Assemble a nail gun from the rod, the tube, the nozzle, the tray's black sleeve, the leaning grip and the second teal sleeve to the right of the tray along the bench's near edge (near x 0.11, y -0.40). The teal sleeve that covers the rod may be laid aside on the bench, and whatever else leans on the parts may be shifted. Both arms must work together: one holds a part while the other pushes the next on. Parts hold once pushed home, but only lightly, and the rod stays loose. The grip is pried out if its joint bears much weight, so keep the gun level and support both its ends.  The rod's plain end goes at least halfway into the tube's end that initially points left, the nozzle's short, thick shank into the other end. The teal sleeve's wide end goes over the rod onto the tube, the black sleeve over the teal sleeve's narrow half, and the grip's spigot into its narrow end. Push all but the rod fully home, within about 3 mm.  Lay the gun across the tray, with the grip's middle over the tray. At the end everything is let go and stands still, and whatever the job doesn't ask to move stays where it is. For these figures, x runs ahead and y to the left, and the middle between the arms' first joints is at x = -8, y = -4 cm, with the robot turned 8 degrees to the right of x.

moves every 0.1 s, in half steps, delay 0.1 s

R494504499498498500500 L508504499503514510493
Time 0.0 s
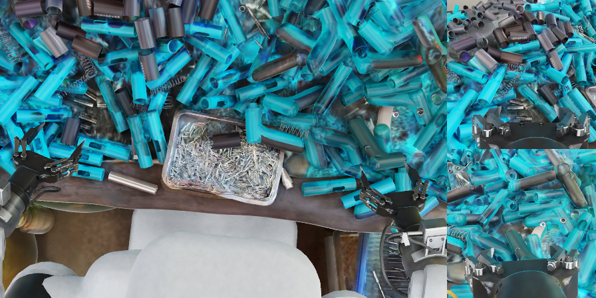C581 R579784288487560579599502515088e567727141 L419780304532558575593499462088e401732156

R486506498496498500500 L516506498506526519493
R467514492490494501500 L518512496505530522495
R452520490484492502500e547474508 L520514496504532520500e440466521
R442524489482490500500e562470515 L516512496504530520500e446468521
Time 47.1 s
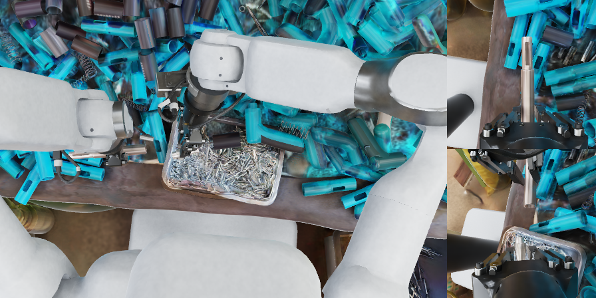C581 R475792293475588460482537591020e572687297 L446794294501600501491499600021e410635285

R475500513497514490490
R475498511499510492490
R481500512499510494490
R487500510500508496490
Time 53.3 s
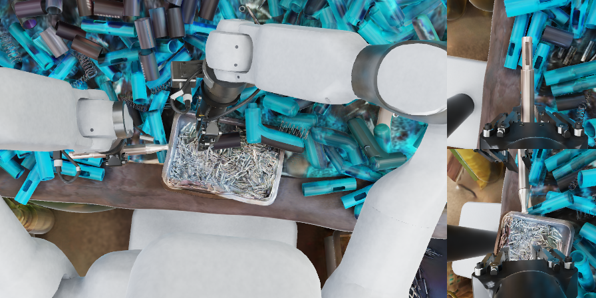C581 R487785296478591464489534593034e565657292 L447794294501600501491499600021e410635284

R565500490505494493500
R575500489507494491500
R549500490503496494500
R547500490503496494500
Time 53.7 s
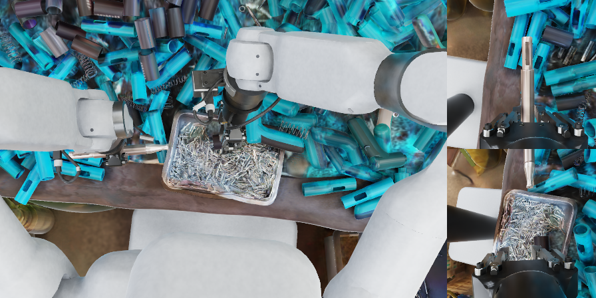C581 R499785295484593468487531594034e570653288 L447794294501600501491499600021e410635284

R563502490505494493500e509470479
R573500489505494491500e515466472
R551500492503496494500
R549502488503496494500
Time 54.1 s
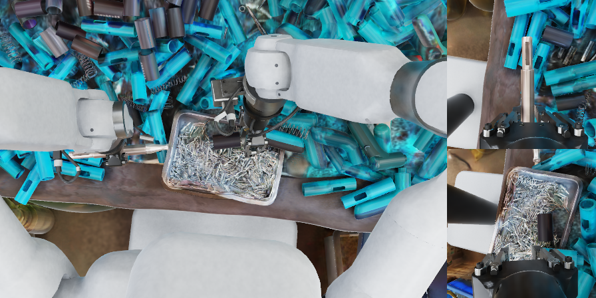C581 R511785293489595470485528595034e573648284 L447794294501600501491499600021e410635284

R565504486507494491500
R572504483507494491500
R547502486503496494500e500474482
R546506482505494493500e492474485
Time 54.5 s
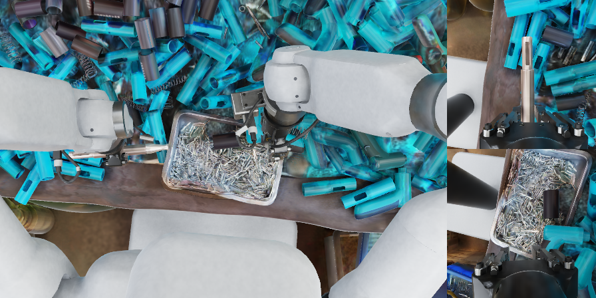C581 R523786291496597474482525595034e576645280 L447794294501600501491499600021e410635284

R562510480509492491500
R571512471507492489500
R546508478503494492500
R543512477505494491500
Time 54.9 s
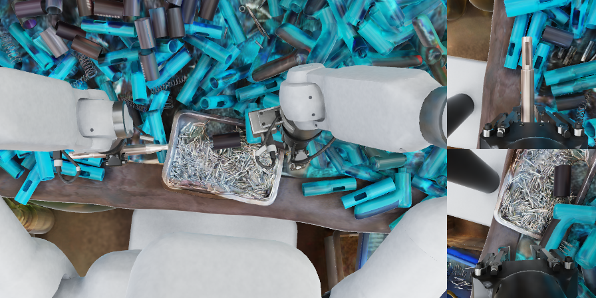C581 R534788288503598479478521595034e577641277 L446794294501600501491499600021e410635284

R557518473511492489500
R564520460508492487500e483480492
R541512471503494492500e474480499
R541514471505492489500
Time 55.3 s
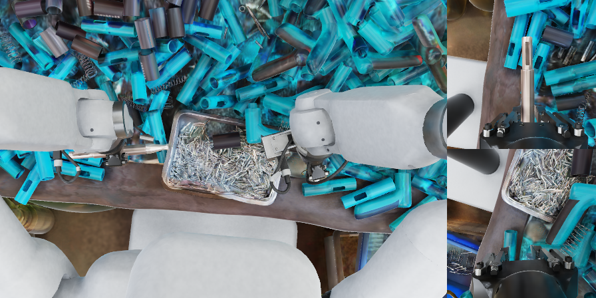C581 R544792283511598486475516595034e576639275 L446794294501600501491499600021e410635284

R552520467510490487500
R557524453508490487500
R540518463503494492500e473498513
R532514468501496494500e465496514
